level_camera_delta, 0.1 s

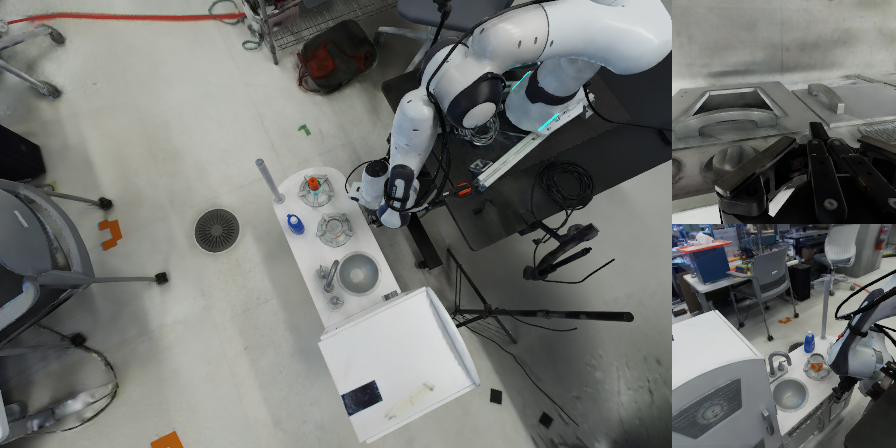R 141 1284 328, 6 97 -23, 39 -24 -89, 0. Camera 1256, 0 97 24, 100 0 0

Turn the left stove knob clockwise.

R499501499498499500501
